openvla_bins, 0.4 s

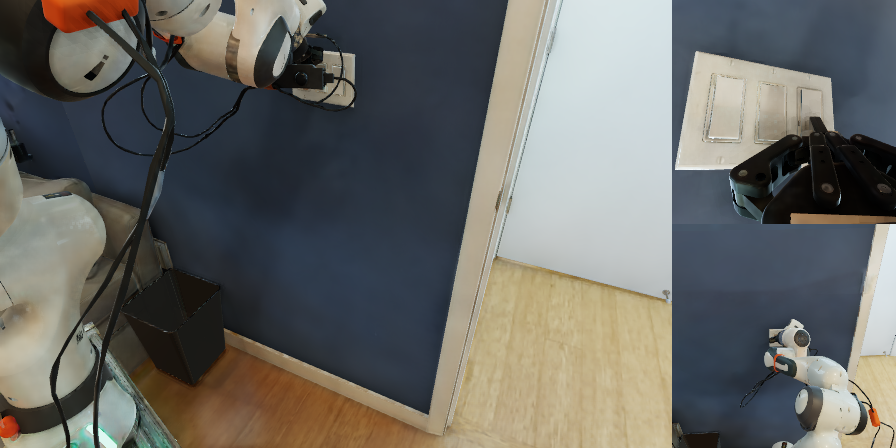R -80 -349 921, 12 2 99, -99 -5 12, 0. Camera 636, -1 -83 -55

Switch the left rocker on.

126 134 113 128 127 128 116
